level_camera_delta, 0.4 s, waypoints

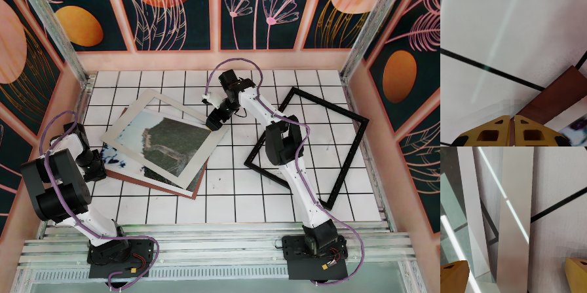R -19 927 656, -49 87 6, 44 19 88, 73. L -419 922 414, -1 100 4, -42 -4 91, 0. Camera 948, 0 87 50, 100 0 0

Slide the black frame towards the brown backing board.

R498506492497498498499 L501514490495497498500
